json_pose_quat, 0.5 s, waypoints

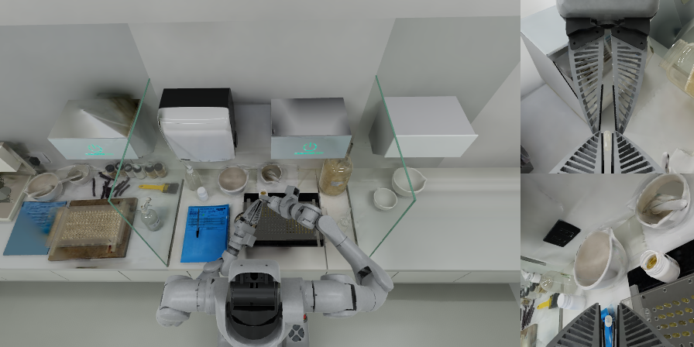R 527 -9 152, 57 55 -61, -10 -69 -72, 17. L 511 11 135, 82 -47 34, -10 -69 -72, 9. Camera -196 -36 1421, 56 3 -83, 1 -100 -3
{"right": {"position": [0.527, -0.009, 0.152], "rotation": [0.360, -0.881, 0.163, -0.258], "gripper": 0.017}, "left": {"position": [0.511, 0.011, 0.135], "rotation": [0.142, -0.442, 0.368, -0.806], "gripper": 0.009}}

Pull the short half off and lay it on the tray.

{"right": {"position": [0.527, -0.010, 0.153], "rotation": [0.362, -0.882, 0.159, -0.257], "gripper": 0.008}, "left": {"gripper": 0.007}}
